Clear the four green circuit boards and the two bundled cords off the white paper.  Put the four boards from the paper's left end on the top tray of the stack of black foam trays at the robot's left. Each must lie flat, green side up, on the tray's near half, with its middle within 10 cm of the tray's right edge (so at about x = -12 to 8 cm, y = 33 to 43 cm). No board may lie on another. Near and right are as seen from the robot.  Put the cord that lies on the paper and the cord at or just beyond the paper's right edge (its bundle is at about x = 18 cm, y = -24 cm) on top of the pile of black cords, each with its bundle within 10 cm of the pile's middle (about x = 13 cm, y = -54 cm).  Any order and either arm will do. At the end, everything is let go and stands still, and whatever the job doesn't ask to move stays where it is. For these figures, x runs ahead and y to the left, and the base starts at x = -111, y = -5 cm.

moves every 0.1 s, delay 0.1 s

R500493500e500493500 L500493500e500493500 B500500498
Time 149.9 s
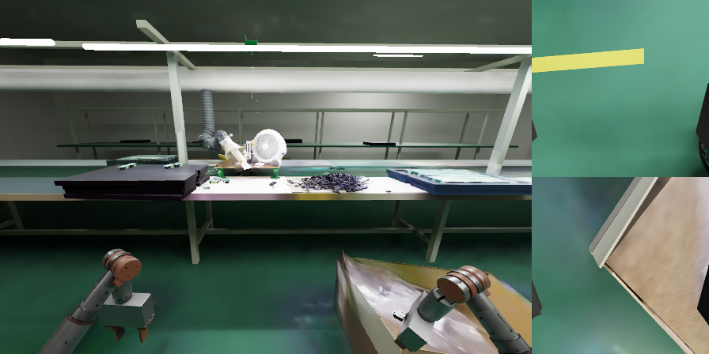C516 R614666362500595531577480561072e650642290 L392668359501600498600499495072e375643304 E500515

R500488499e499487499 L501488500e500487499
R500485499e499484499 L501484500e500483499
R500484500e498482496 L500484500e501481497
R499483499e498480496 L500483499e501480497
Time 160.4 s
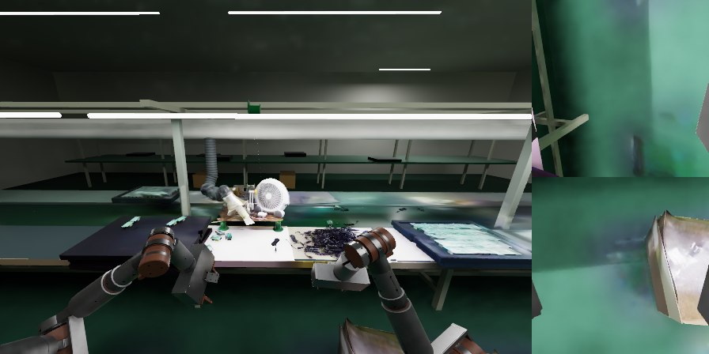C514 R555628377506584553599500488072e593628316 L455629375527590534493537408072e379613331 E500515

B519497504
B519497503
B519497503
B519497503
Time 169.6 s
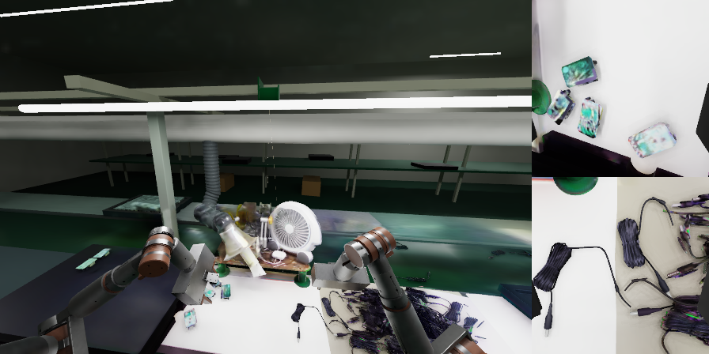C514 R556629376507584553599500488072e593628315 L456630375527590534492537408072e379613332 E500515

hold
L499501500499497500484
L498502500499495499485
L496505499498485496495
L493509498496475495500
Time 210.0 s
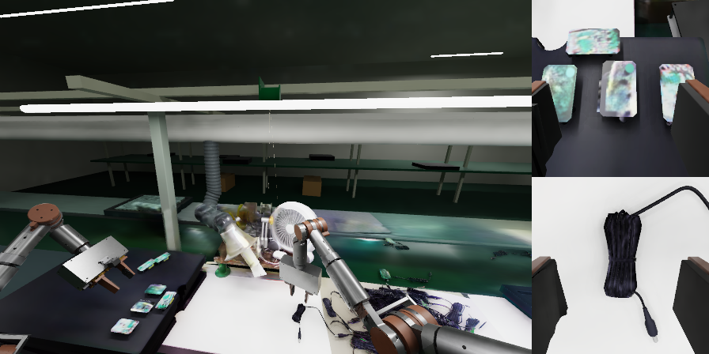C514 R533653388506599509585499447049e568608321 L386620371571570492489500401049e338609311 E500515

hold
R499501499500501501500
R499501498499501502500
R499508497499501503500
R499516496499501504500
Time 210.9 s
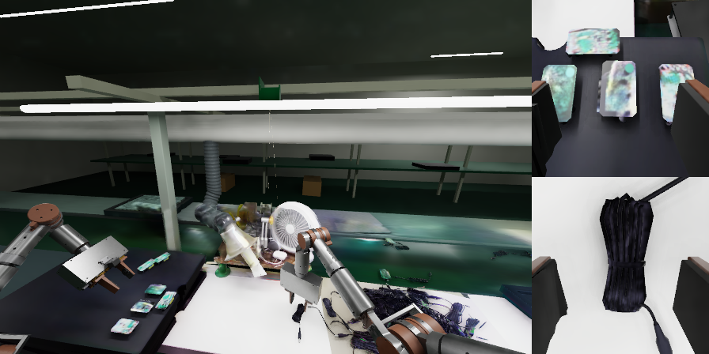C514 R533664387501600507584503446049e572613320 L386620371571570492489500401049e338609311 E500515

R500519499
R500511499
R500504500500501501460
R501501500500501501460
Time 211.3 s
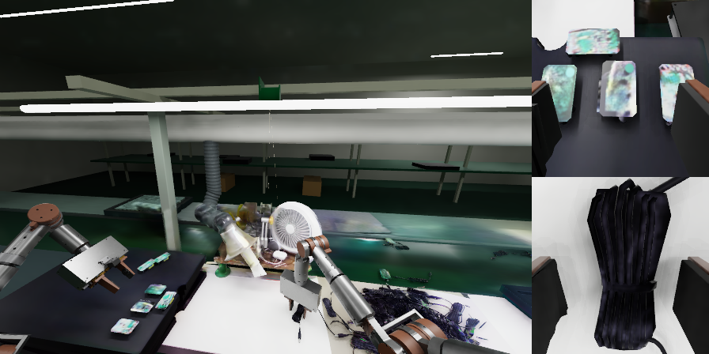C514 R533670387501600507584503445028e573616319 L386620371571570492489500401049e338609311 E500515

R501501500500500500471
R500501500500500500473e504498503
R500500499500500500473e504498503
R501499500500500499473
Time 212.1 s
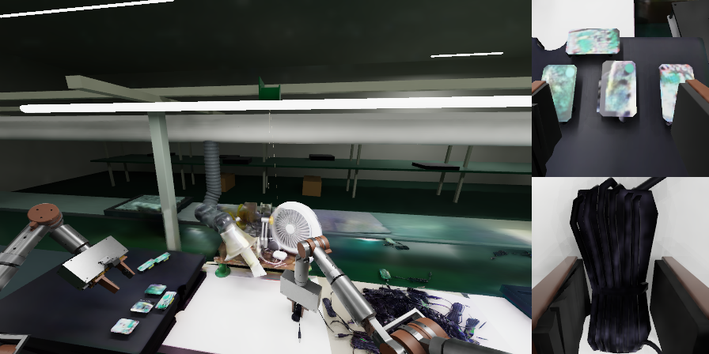C514 R533670387501600507584503445028e573616319 L386620371571570492489500401049e338609311 E500515

hold
R500492500
R500484500
R500468501
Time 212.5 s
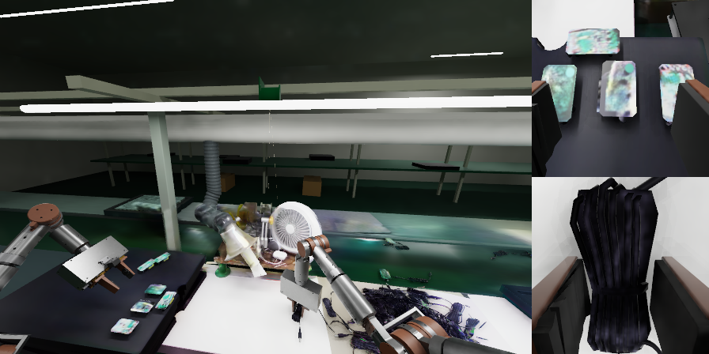C514 R533667386501600506584503445028e573614320 L386620371571570492489500401049e338609311 E500515

R500455501
R503454502
R507459501
R526476500500499500490
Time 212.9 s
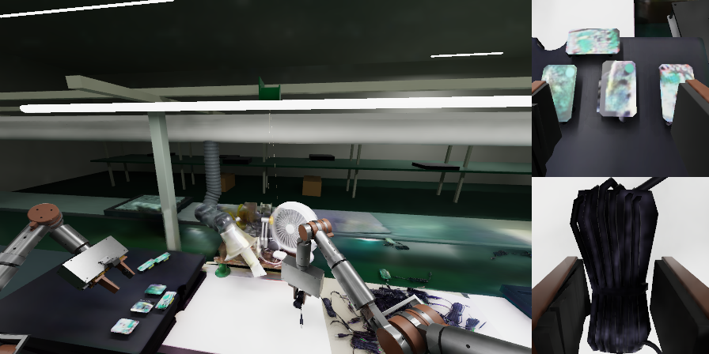C514 R535649386501600506583502445028e576611323 L386620371571570492489500401049e338609311 E500515

R542492498500498500490e534514506
R559501496500498500490e547523503
R570502495500497499490
R574503495500498499490
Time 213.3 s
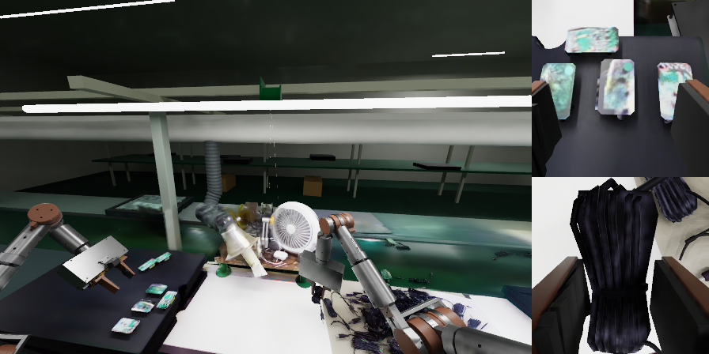C514 R557647384501600506586503449028e591615324 L386620371571570492489500401049e338609311 E500515

R574502495500498499490
R574502494499498499490
R574501494499498499490
R574501494500498499490
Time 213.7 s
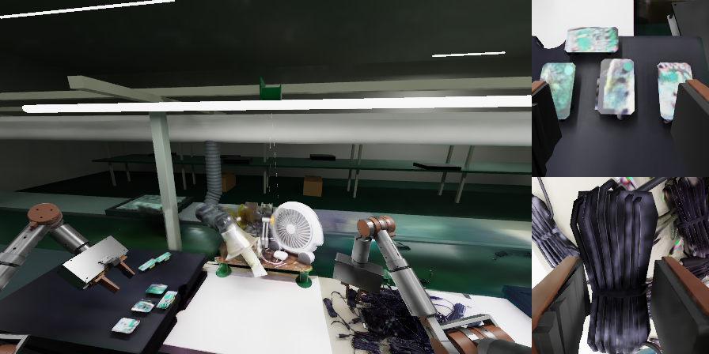C514 R588647381501600505588502452028e613621322 L386620371571570492489500401049e338609311 E500515

R574501494500498499490
R574501494500498499490
R574501494500498499490e560495485
R571501493499498499490e558491483
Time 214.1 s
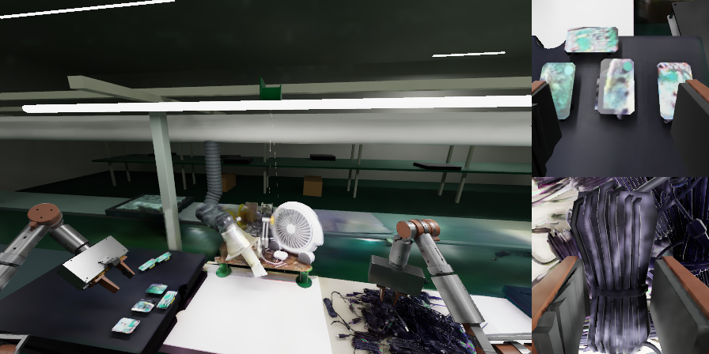C514 R618647378501600506590501456028e635622317 L386620371571570492489500401049e338609311 E500515

R568501493499498499490
R550507495
R534513496500499499490
R516519497
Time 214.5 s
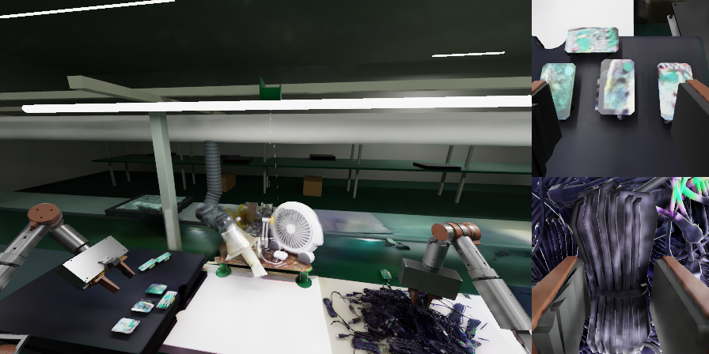C514 R641651376503600506591500459028e651621310 L386620372571570492489500401049e338609312 E500515

R505522498
R501517499e506503493
R500513499e506500495
R501506499
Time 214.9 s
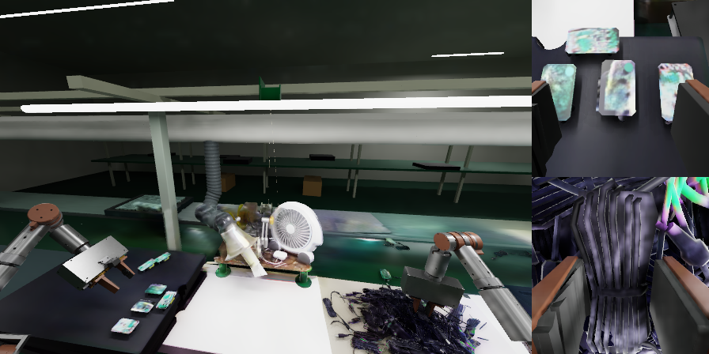C514 R641657376502600506591500459027e653622307 L386620371571570492489500401049e338609311 E500515

R500502499
hold
hold
R500500500499500500514
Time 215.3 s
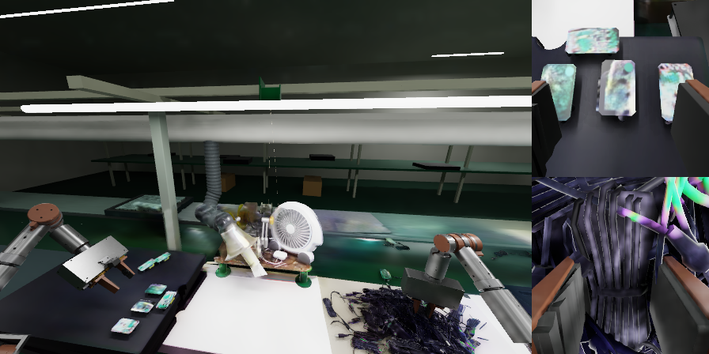C514 R641657376503600505591500459027e654622307 L386620371571570492489500401049e338609311 E500515

R500500500499500500513
R500499500500500500508
hold
hold
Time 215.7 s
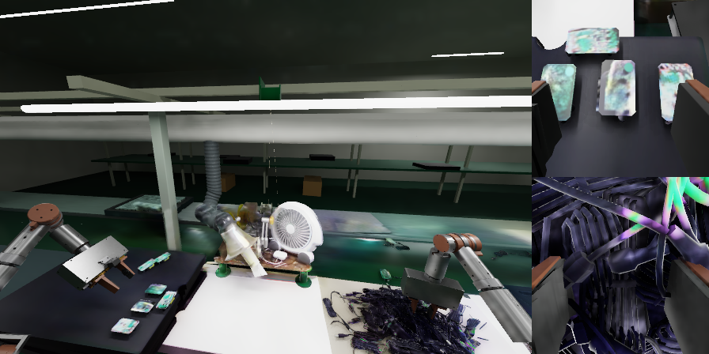C514 R641657376502600505591500459041e654622307 L386620371571570492489500401049e338609311 E500515

hold
R500492500
R500483500
R499477501501500500507
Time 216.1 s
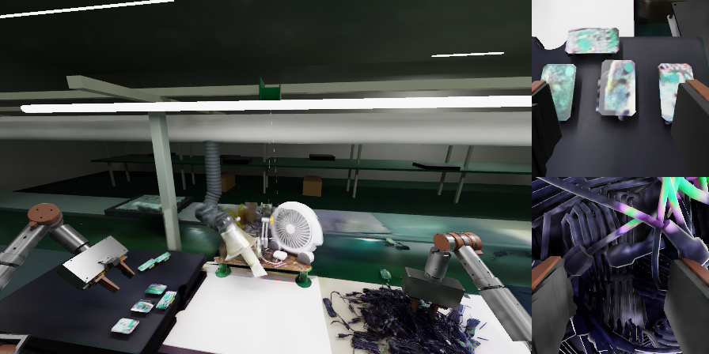C514 R641654376502600504591499459041e653621308 L386620371571570492489500401049e338609311 E500515

R497473502501500500507
R482483505500497500500
R469494509500494501500e489493512
R449499512500491501500e478495516
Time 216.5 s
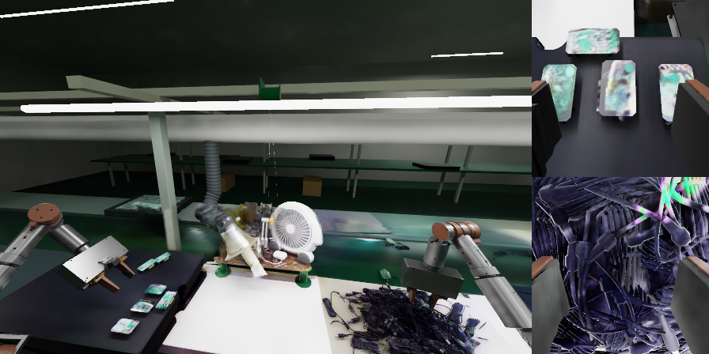C514 R634648377502600505593500463047e650617313 L386620372571570492489500401049e338609312 E500515

R437499514500489500500
R429499516500487500500
R428498517501486500500
R426498517501487501500
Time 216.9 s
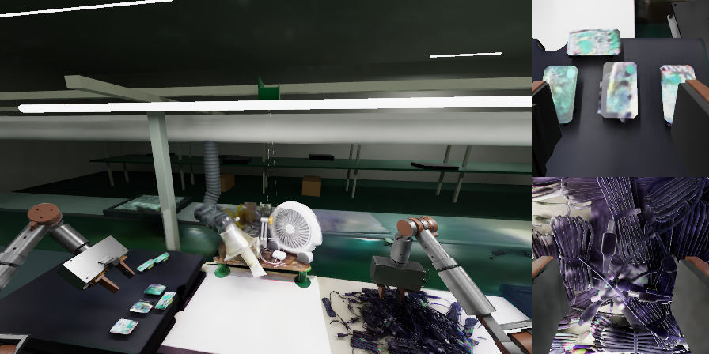C514 R607648384502600505598500480047e634615322 L386620371571570492489500401049e338609311 E500515

R426498517500487501500
R427498516500487500500
R428497516500487500500
R438498513500489500500
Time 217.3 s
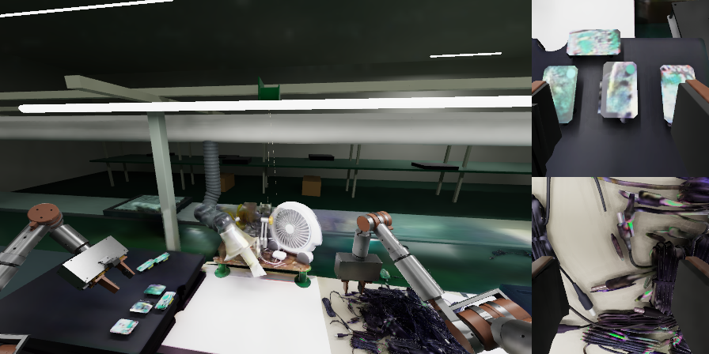C514 R577648392500600505600500498047e615610329 L386620371571570492489500401049e338609311 E500515

R448499511500491500500
R468507507500494500500
R484513503
R495514500
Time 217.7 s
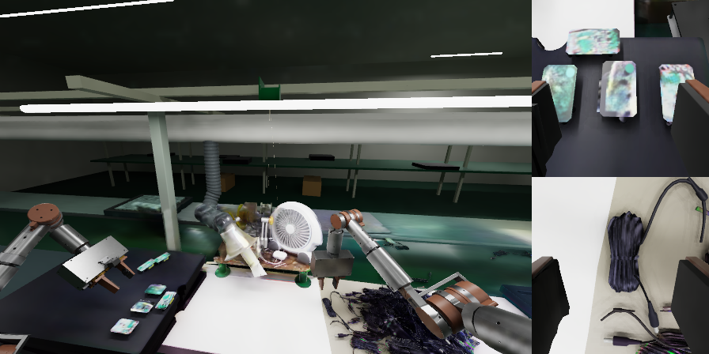C514 R562650396499600506600500507047e602606332 L386620371571570492489500401049e338609311 E500515

R498511499
R500506499
hold
hold
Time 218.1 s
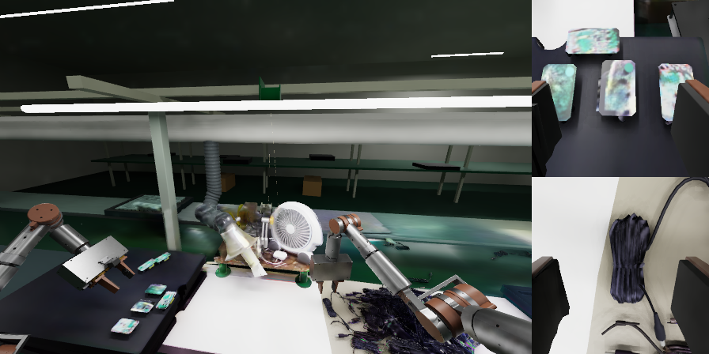C514 R562654395500600505600500507047e602607331 L386620371571570492489500401049e338609311 E500515

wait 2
R501500499
R502501497
R503508495
R505516493
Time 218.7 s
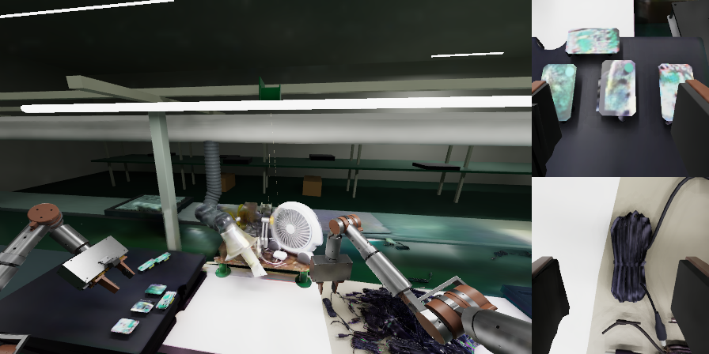C514 R562655394500600505600500507047e602609330 L386620371571570492489500401049e338609311 E500515

R504523494
R503526495
R502526497
R501526498
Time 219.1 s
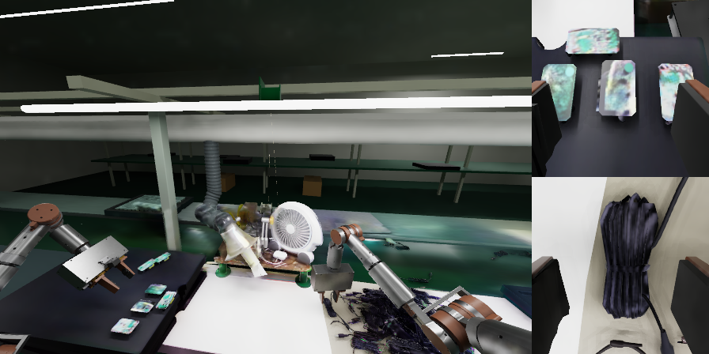C514 R563664393499600506600500507047e604614327 L386620371571570492489500401049e338609311 E500515

R501518499
R500510499
R500504499501500500460
R500501499501500500460
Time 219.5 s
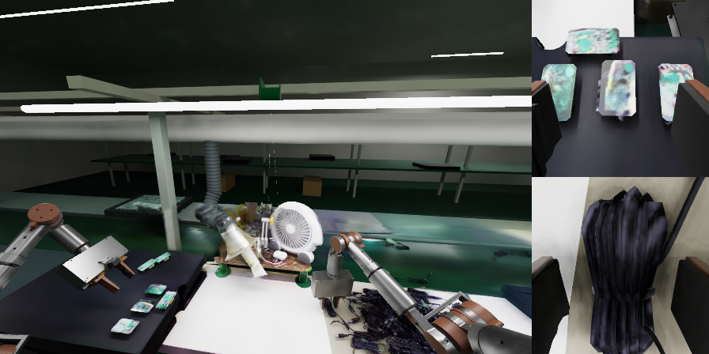C514 R564670393500600506600500507028e605616326 L386620371571570492489500401049e338609311 E500515

R501501500500500500472
R500500500500500500474
R500500500500500500474
R500500500500500500474
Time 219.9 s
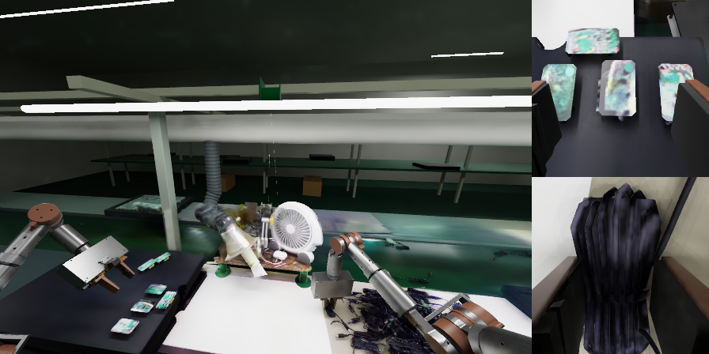C514 R564670392500600506600500507027e605616326 L386620371571570492489500401049e338609311 E500515

R500492500
R500485500
R500470501
R500457501
R504454501
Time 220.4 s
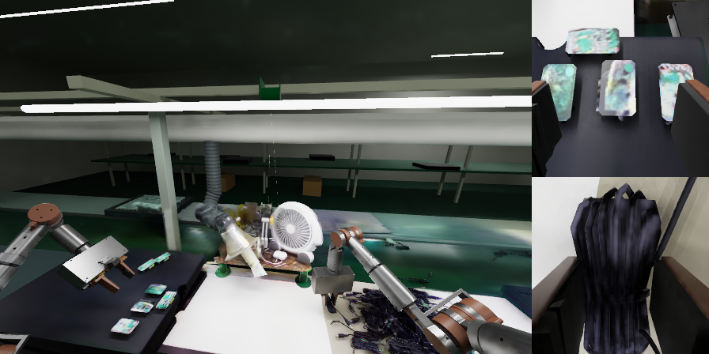C514 R564659392500600505600500508027e605613328 L386620371571570492489500401049e338609311 E500515

R507457500
R526473496
R544488492
R562499488
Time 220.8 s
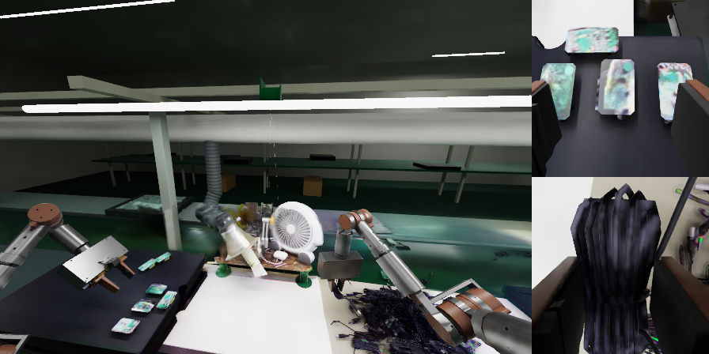C514 R573647390499600506600500508027e614610329 L386620371571570492489500401049e338609311 E500515

R570501485
R574502484
R575501484
R573502485
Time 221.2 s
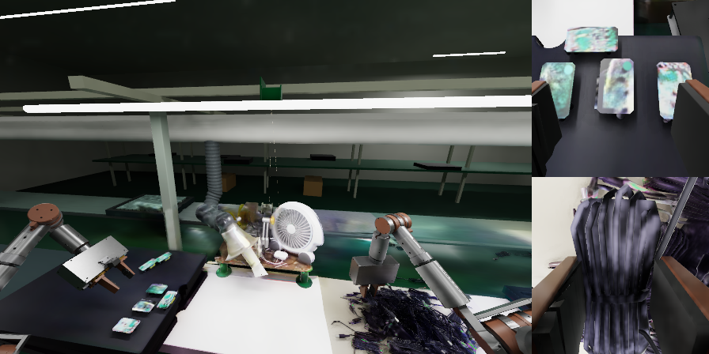C514 R603646383499600506600501508027e636614322 L386620371571570492489500401049e338609312 E500515

R570502485
R552508488
R536515491
R518520495
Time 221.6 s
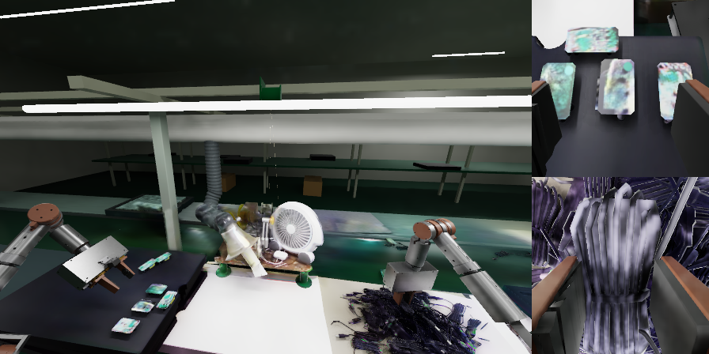C514 R625650377499600506600500507027e652615313 L386620372571570492489500401049e338609312 E500515

R507521498
R501516499
R500512499
R500506499
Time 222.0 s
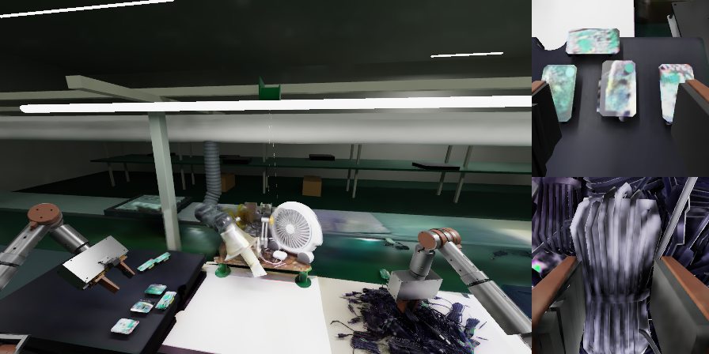C514 R627656377500600506600500507027e654618310 L386620371571570492489500401049e338609311 E500515

Re503497500
hold
hold
hold
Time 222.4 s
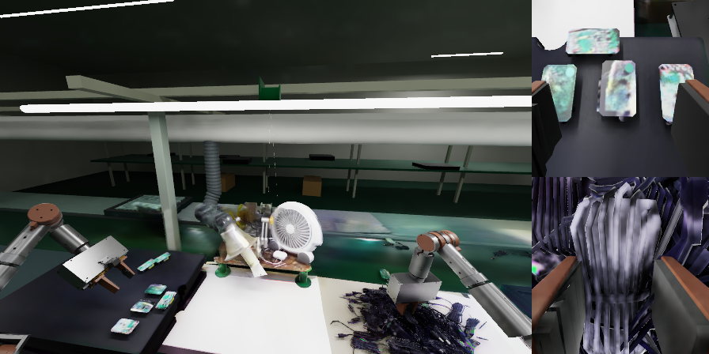C514 R627657377500600506600500508027e655618309 L386620371571570492489500401049e338609311 E500515

hold
R500500500499500500514
R500500500499500500514
R500499501500500500508
hold
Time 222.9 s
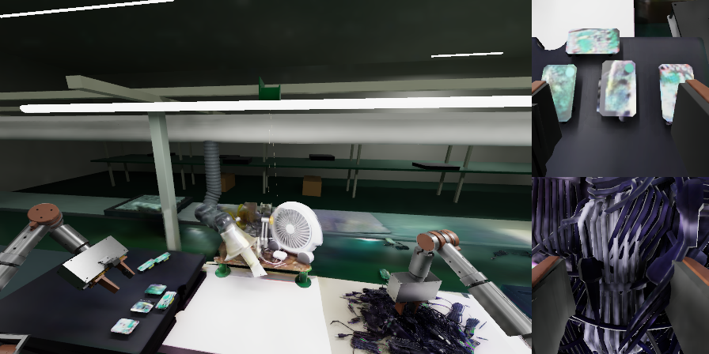C514 R627657377500600505600500507041e654617310 L386620371571570492489500401049e338609311 E500515

hold
hold
R500494500
R500489500
R500475500
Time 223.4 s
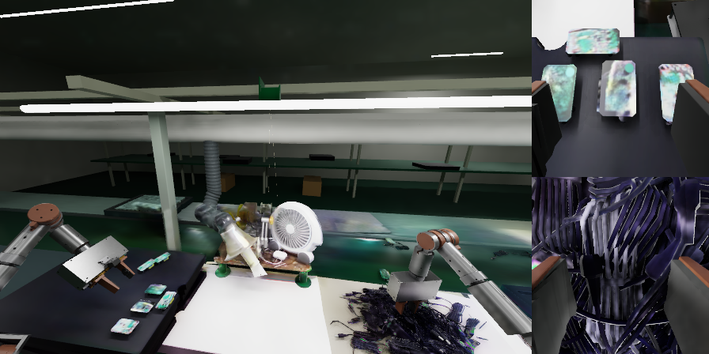C514 R627655377500600505600500507041e654616311 L386620371571570492489500401049e338609311 E500515

R500464500
R500459501
R500459501
R500470501
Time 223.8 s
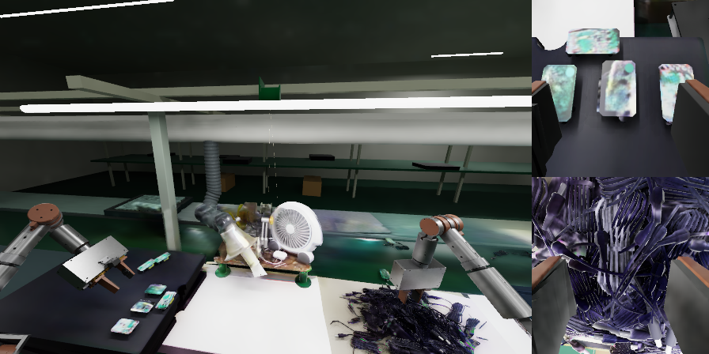C514 R627639376500600505600500508041e655610315 L386620371571570492489500401049e338609311 E500515

R499481501e508483505
R500492501e508488501
R502497501
hold
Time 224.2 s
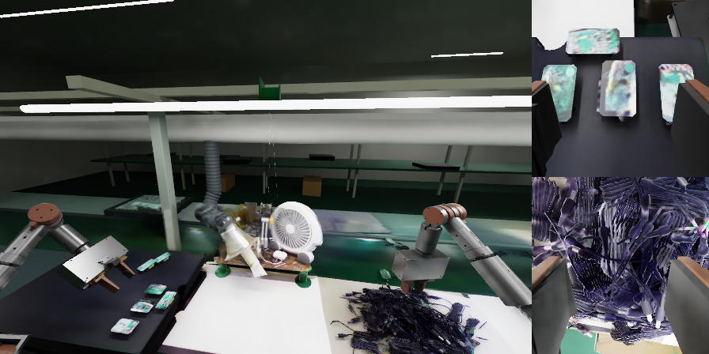C514 R627634377500600505600500507041e657605317 L386620371571570492489500401049e338609311 E500515

hold
hold
hold
hold
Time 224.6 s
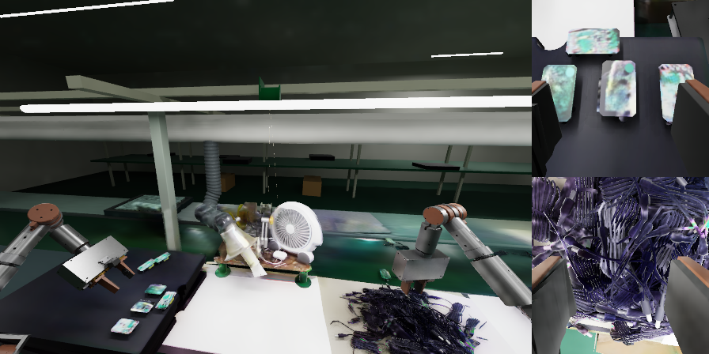C514 R627634377500600505600500507041e657605317 L386620371571570492489500401049e338609311 E500515

hold
hold
hold
hold
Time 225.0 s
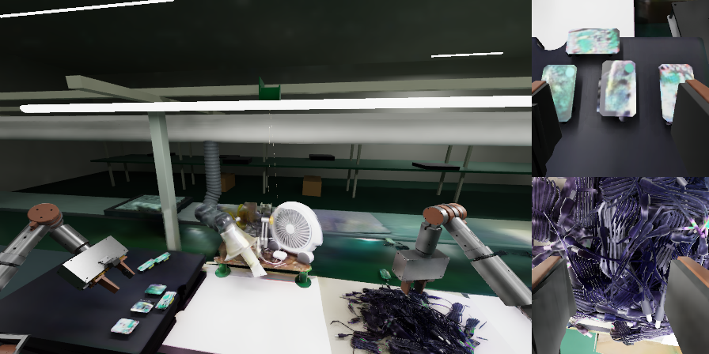C514 R627634377500600505600500507041e657605317 L386620371571570492489500401049e338609311 E500515

hold
hold
hold
hold
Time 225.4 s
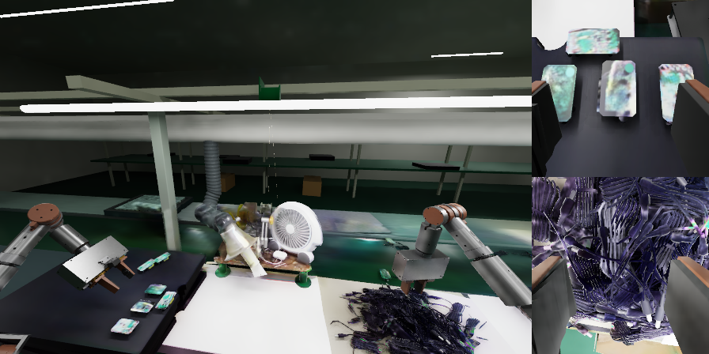C514 R627634377500600505600500507041e657605317 L386620371571570492489500401049e338609311 E500515

done
